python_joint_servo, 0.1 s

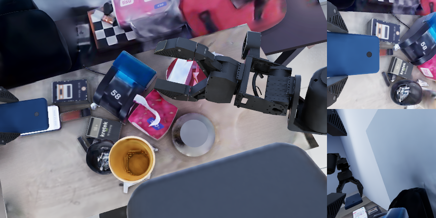R joints -22 -73 63 -137 -158 -5 14, 359 -8 250, 50 87 -6, -32 12 -94, 103. L joints -46 75 -63 -87 19 -6 -71, 384 334 86, -6 -49 -87, -99 13 0, 81. Camera 126 32 862, 22 -7 -97, -28 -96 0
right.servo_j([-0.391, -1.268, 1.095, -2.385, -2.759, -0.095, 0.250])
right.gripper.move(0.103)
left.servo_j([-0.808, 1.304, -1.095, -1.512, 0.331, -0.105, -1.247])
left.gripper.move(0.081)

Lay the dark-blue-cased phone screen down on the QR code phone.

right.gripper.move(0.102)
left.servo_j([-0.802, 1.304, -1.089, -1.512, 0.331, -0.105, -1.248])
left.gripper.move(0.068)
